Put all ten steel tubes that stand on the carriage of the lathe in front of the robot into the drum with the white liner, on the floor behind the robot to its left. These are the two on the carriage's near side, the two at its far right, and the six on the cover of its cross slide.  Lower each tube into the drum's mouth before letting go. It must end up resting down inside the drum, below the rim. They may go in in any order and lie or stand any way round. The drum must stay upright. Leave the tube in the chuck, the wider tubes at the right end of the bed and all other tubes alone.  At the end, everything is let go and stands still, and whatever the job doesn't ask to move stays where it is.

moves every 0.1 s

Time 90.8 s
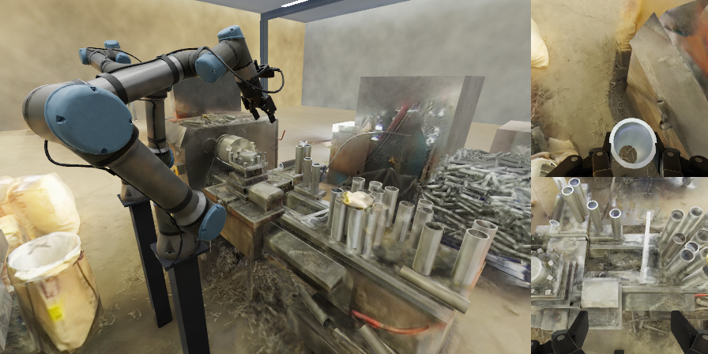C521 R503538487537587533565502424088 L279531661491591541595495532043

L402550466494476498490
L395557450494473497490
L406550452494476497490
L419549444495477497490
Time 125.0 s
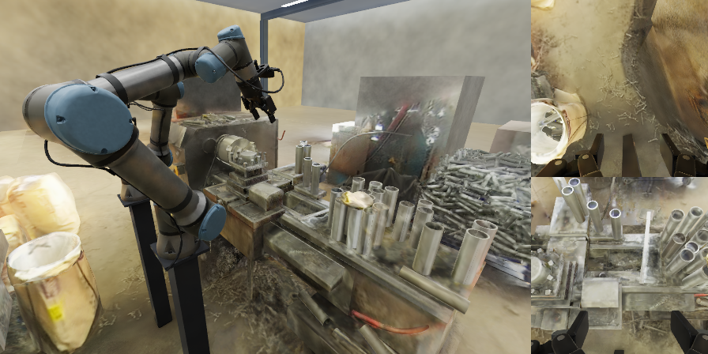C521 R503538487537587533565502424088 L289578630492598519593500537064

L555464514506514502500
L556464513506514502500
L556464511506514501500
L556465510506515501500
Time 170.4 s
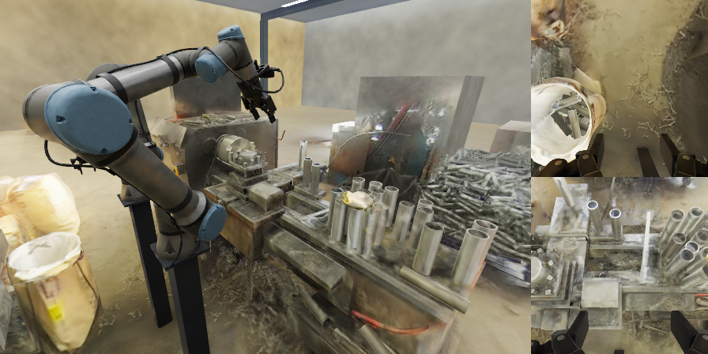C521 R503538487537587533565502424088 L231633609489599513576500565064

L547464532500515500500
L548464530500515500500
L549464528500516500500
L550465527501516501500
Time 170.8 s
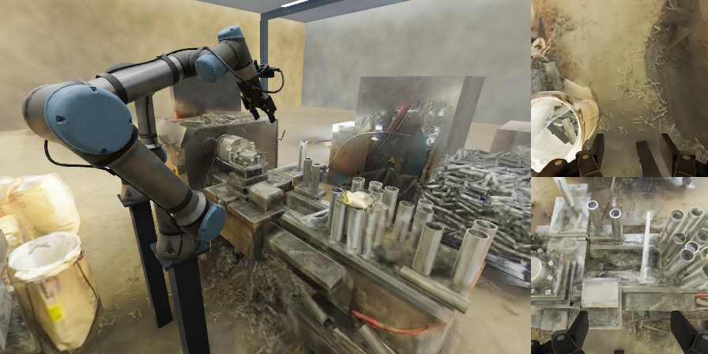C521 R503538487537587533565502424088 L248620620492599515587500549064

L551465525502516501500
L551464524503516502500
L553465522504516501500
L553465521505516502500
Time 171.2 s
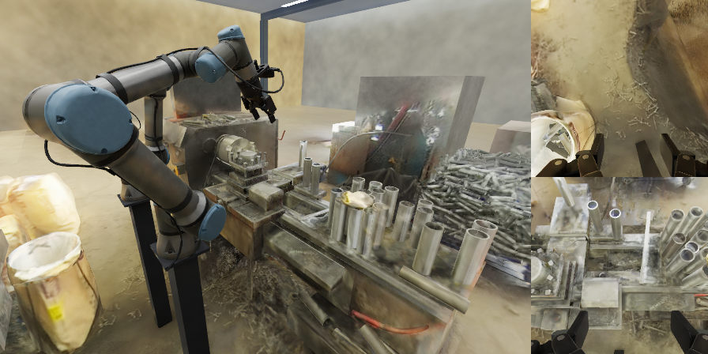C521 R503538487537587533565502424088 L267607628493598521595500530064

L555465518506516501500
L556465516507517502500
L556465514507517501500
L556465513508517501500
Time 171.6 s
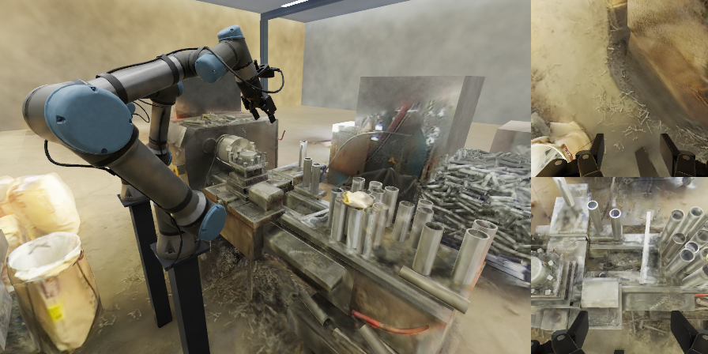C521 R503538487537587533565502424088 L287594634497595530600500509064

L556465510508517500500
L556464509509518500500
L557464507509518500500
L557464506510518499500
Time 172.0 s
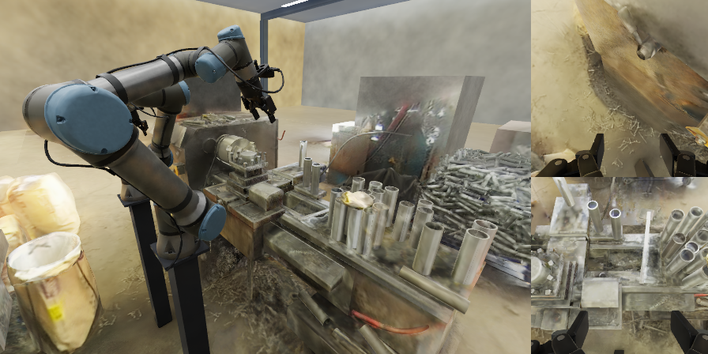C521 R503538487537587533565502424088 L308581637506591541599500487064

L558465503510518498500
L557465501510518498500
L558464499509518498500
L558464498509518497500
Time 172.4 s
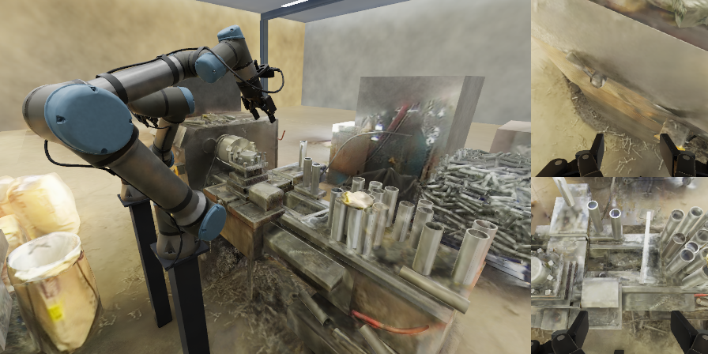C521 R503538487537587533565502424088 L329568638518585549594500465064

L558464497508519496500
L558464495508519496500
L557464494508519496500
L557464493507519496500
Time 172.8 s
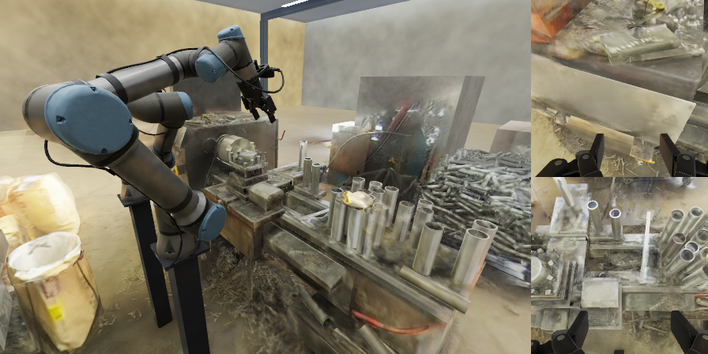C521 R503538487537587533565502424088 L350555636535579551582500443064

L557465493506519496500
L558465493505520496500
L558466493504520495500
L558465493503520496500
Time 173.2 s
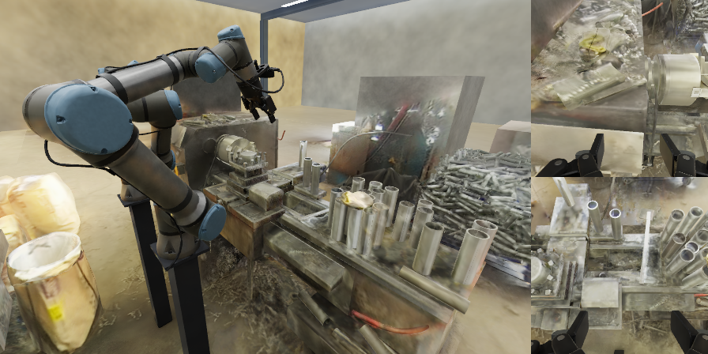C521 R503538487537587533565502424088 L371542634551573544565500424064

L557465493502520497500
L557465493502520497500
L548471495501517498500
L540477496500514499500
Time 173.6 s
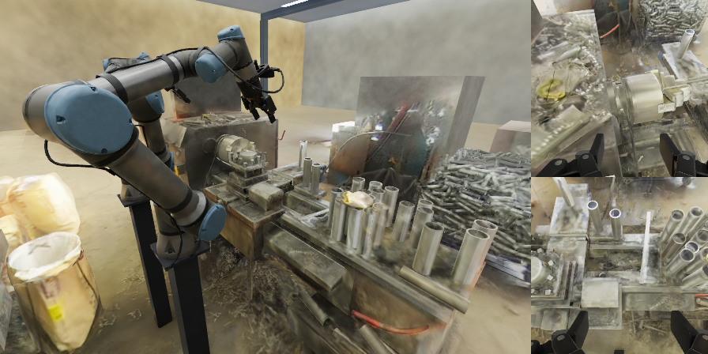C521 R503538487537587533565502424088 L390530631563571532546500411064

L521488498500507500500
L508495499
hold
hold
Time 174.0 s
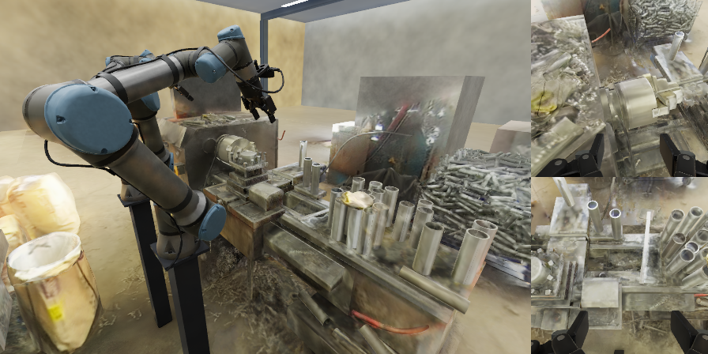C521 R503538487537587533565502424088 L394528631564571530542500409064

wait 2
L501500502
L504498507499501501500
L510495516497502502500
L516494525496503504500
L525494534496503505500
